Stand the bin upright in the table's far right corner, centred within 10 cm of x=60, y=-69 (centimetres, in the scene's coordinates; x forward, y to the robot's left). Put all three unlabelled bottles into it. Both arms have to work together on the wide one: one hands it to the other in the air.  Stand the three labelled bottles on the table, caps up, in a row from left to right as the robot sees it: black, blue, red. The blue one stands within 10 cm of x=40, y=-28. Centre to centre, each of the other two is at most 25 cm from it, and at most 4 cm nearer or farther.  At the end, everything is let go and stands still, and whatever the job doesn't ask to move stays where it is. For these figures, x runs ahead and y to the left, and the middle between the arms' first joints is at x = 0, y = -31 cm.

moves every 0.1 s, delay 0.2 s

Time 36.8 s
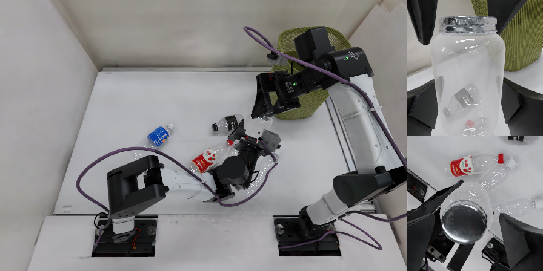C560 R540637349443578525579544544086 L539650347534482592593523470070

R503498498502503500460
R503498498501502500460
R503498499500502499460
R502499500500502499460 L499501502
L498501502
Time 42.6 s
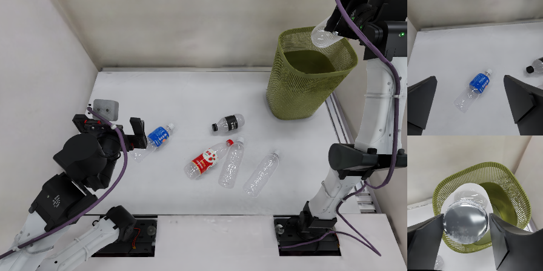C560 R595599402521533592596510475058 L442626336500513599600501500089

R518497514505509499490 L493508507489502501500
R517499512504508499490 L493507508490501501500
R516499511504508499490 L497508509491503501500
R514500510503507499490 L498508510491503501500
R510503510502505500490 L497508510492502501500
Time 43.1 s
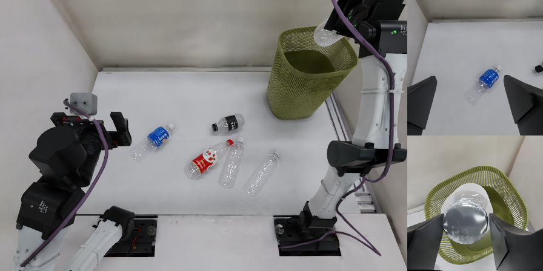C560 R598599404525530592595509471058 L436624334498520598600500502089

R505505507 L501507510493504501500
R501506506 L501507511494504501500
R500506503 L499507511494503501500
R498503501 L498505512494502501500
R498501499 L498505512495502501500
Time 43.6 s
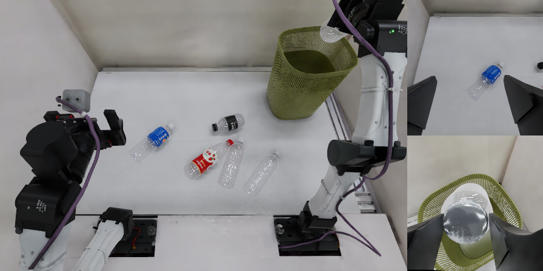C560 R601599406530528591594509466058 L433623334496523597600499505089

R498499498 L500506512495502501500
R498499498 L501507512495503501500
R498499498 L503507512496503501500
R498499498 L502506513496502501500
R499499498 L503507513497502501500
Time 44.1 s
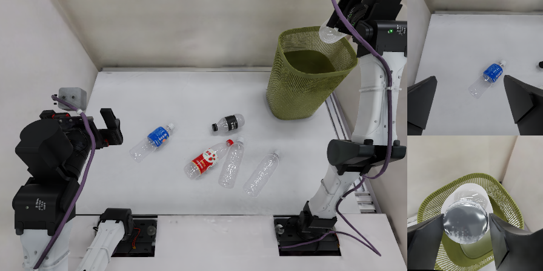C560 R601600407530528591594509466058 L432623334495525597600499505089

R499499498 L503507513497502501500
R498499498 L502506512497502501500
R499499498 L501503508
R499499498 L501500504
L500496501
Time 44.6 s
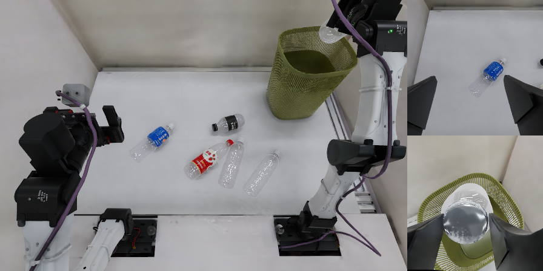C560 R601600407530528591594509466058 L432625337497530595600500503089

L499496500
L499496500
L499498499
hold
R500498499
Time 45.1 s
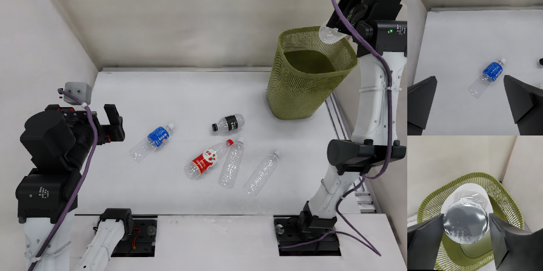C560 R601600406530529591594509466058 L433624337498528596600500502089

R500498499 L499502500
R500497499 L499503501
R500497499 L499503501
R500498499 L500503501
R500498499 L500503501
R500505503498499500490 L500503501
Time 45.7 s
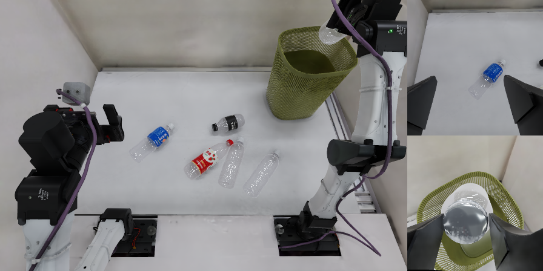C560 R601600406530529591594509466058 L432624337497527596600500503089

R500513507496499499490 L500503500
R500527513493498499490 L500502500
R500542521489498499490 L500503501
R501549524487497499490 L500502500
R501556527485497499490 L500502500
R502560526484497498490
R502561524483497498490
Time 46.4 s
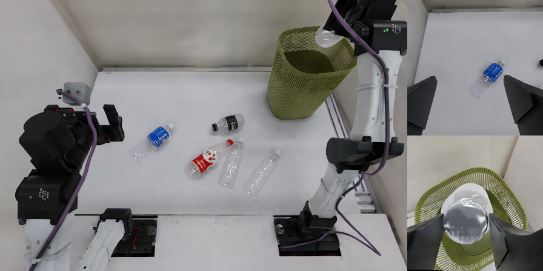C560 R601607410528535589594508467058 L432624337497528596600500503089

R502547518487497498490
R503549516487497498490
R504547515487497498490
R505550516487497497490
R504547515487497498490
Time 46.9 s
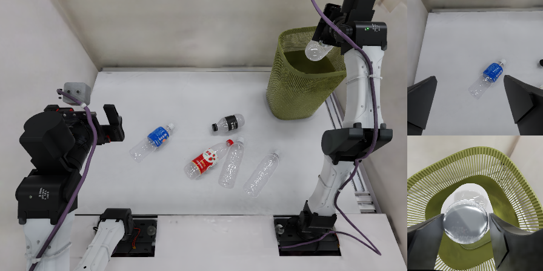C560 R600622416526546585595504469058 L432624337497528596600500503089

R504553514486497498490
R505552512486498498490
R506552511487498498490
R506544509489498498490
R507550508488498499490
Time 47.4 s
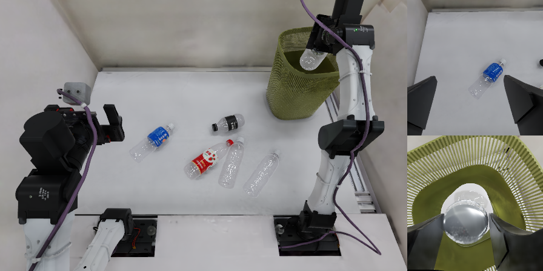C560 R601637421524556579596500471058 L432624337497528596600500503089

R508555506486498499490
R509563507485498500490
R507557507486499500490
R507561505486499500490
R507560504486499500490
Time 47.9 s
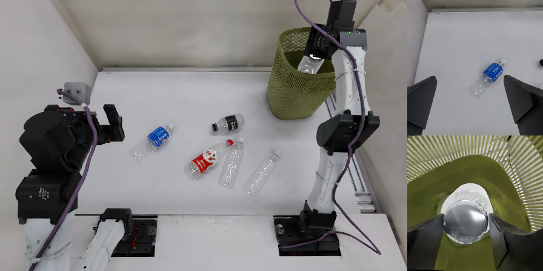C560 R603647423524563574596497472058 L432624337497528596600500503089

R507558502487499500490
R507548504489499499490
R507548503490499499490
R506544503491498499490
R505540502492498499490
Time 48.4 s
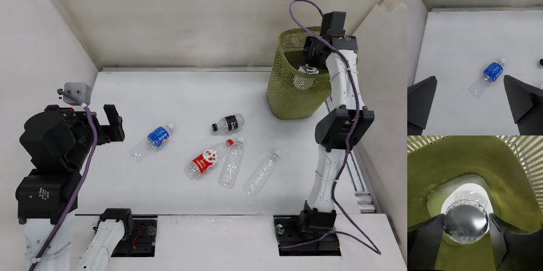C560 R605662424522572566596496472058 L432625337497528596600500503089

R506537503493499499490
R505536503493499499490
R504535502493499499490
R504533501494499499490
R504532501494499499490
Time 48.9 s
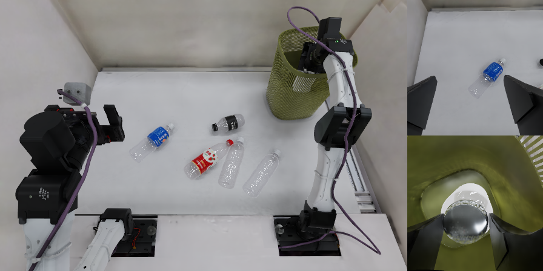C560 R605669425522575563596495472058 L432625337497528596600500503089

R504531501494499499490
R504527501495499499490
R504525501496499499509
R504524501496499499500
R504523500495499499514
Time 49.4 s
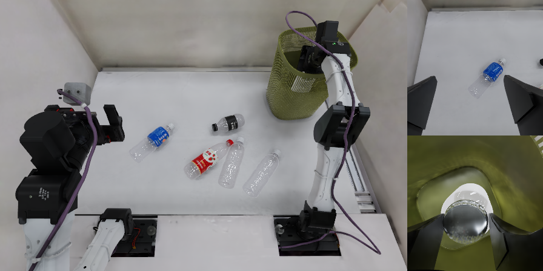C560 R606673425522576561596495472058 L432625337497528596600500503089

R503519500496499499500
R503519500496499499517
R503519500496498499508
R503518500496499499505
R502517499496499499500
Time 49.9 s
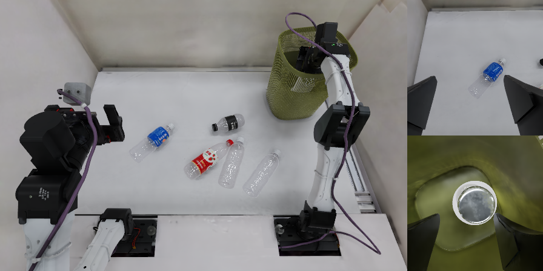C560 R606675425522576561596494472074 L432625337497528596600500503089

R501512498497499500500
R499505498
hold
R500496501
R500495500
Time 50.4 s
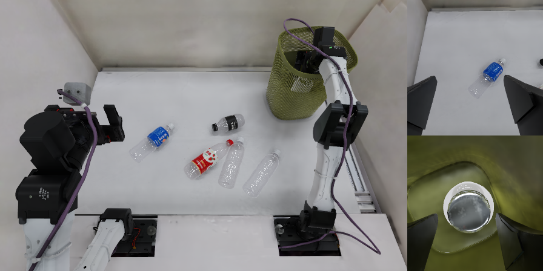C560 R607680425522579557596492474077 L432625337497528596600500503089

R500496500
R500496500
R500496500
R500496499
R500496499
R500496500
R500496500
R500496500
R500496500
R500496500
R498488499502500499500
R497479498503500499500
R494462496506499498500
R491444495509497497500
R488423493513496496500
R487408492516495495500
R487425494513495496500
R484428490512495496500
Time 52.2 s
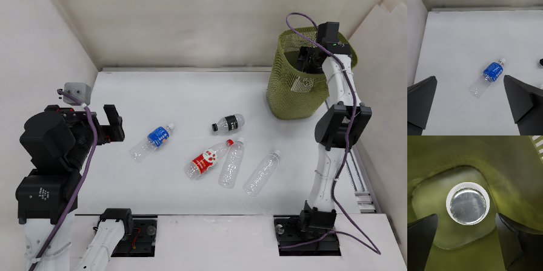C560 R607667424523573564596493474077 L432625337497528596600500503089

R481435485510495496500
R479436474508496498500
R478429464509497499500
R478428451507499502500
R479431443506500504500
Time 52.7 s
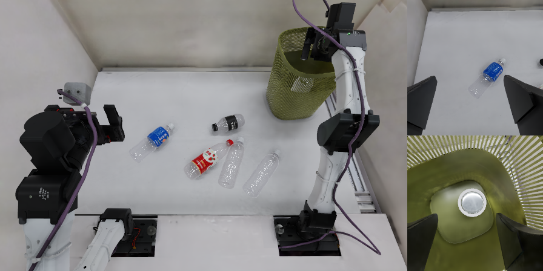C560 R603647421522564573597493477077 L432625337497528596600500503089

R481450441502502507500
R482470444498503509500
R482486448494504510500
R482504450489505512493
R481516451486505514493
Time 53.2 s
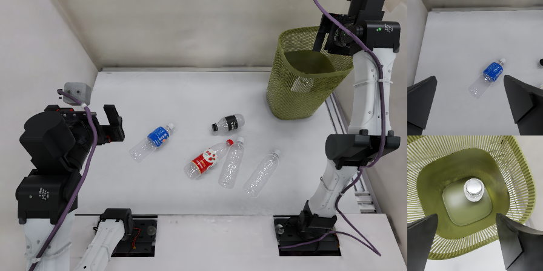C560 R599621400521558579597499475077 L432625337497528596600500503089

R480521449485505515494
R480524448484505516495
R481524449485506516500
R483524454486506515500
R485530457484507515500
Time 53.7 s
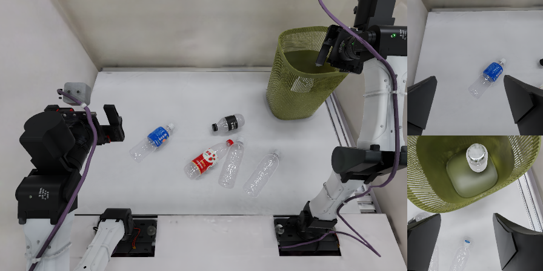C560 R595625383516571569595509469066 L432624337497528596600500503089

R485533460484507515500
R486533463484506514500
R487536463483507514500
R488535463483507514500
R488534466484507513500
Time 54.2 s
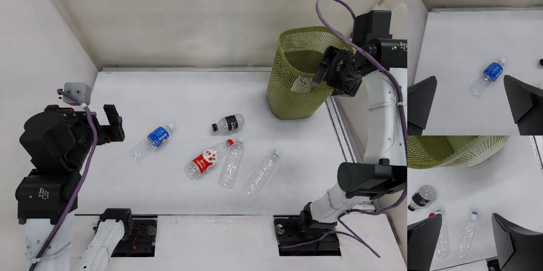C560 R590635370509582556591516463066 L432624337497528596600500503089

R487536466483507513500
R486537467482507514500
R486536469483506513500
R485538471482506513500
R484540472481505513500
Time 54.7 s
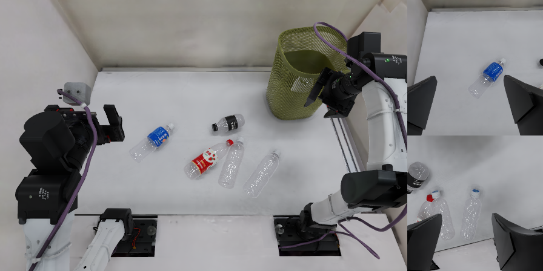C560 R587649357499592539586521453066 L432624337497528596600500503089

R484537475482505512500
R484539479482504512500
R483541483482504511500
R484541487482503511500
R485542492483503509500
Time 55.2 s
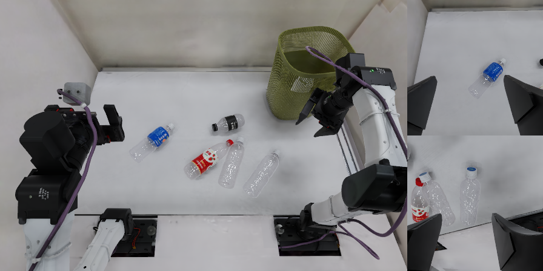C560 R583661350490597522582521446066 L432624337497528596600500503089

R485540496485502508500
R486537497486502507500
R488531497488502506500
R489524497490501505500
R490521496491501504500
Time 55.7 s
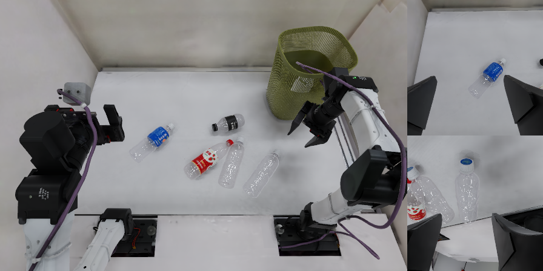C560 R580674347483598508579519442066 L432624337497528596600500503089

R490520495491501504500
R490519494491501504500
R489520494490500504500
R489519493490500503500
R489519493490500503500
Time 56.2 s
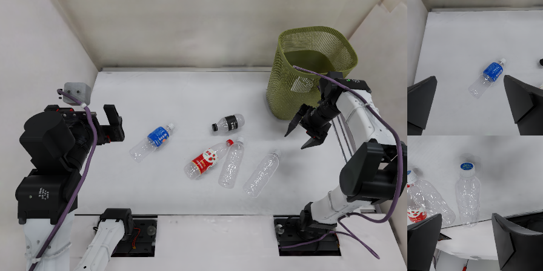C560 R579679348480598506578519441066 L432624337497528596600500503089

R489517492491500503500
R491514492492500503500
R492511492492501502500
R492510492492501502500
R492509491492501502500
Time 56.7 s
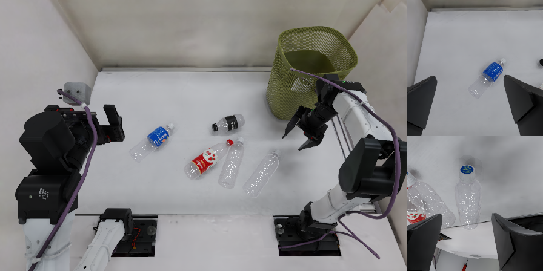C560 R578682349479598504578519441066 L432624337497528596600500503089

R492509491492500502500
R493508491492500502500
R495505492494500502500
R497501493496501501500
R499499494
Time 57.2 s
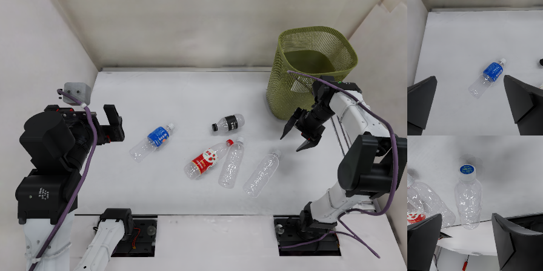C560 R577684348478598500578518440066 L432624337497528596600500503089

R500498496
R500498498
R500498499
hold
hold
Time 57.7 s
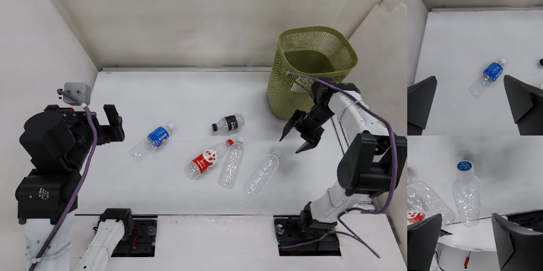C560 R576685347477597497578516439066 L432624337497528596600500503089

R498506502
R496514503500500500500
R492527504499500501500
R490536508
R490542511
R491541512502501501500
R494530514504501501500
R496525515505501501500
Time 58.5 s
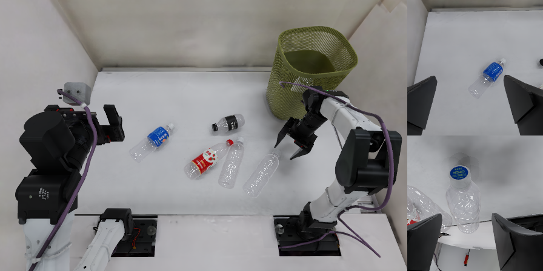C560 R573694344476597492578514439066 L432624337497528596600500503089

R497522514505501500500
R496521512503501500500
R497520510
R498516510
R498514508
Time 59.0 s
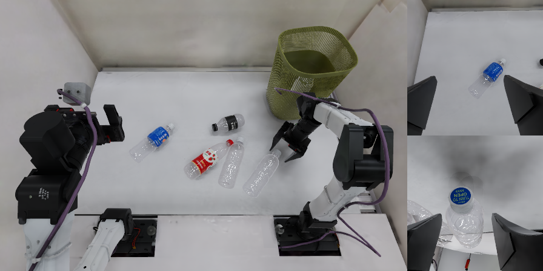C560 R571702346476597493577515438066 L432624337497528596600500503089

R498513507
R498514507
R498515506
R499513507
R499509506
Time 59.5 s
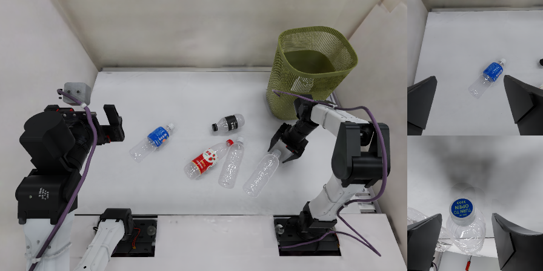C560 R570706346476597494577515438066 L432624337497528596600500503089

R499507506
R499506506502500500460
R500505505502500500460
R500505505502500500460
R500504504501500500471
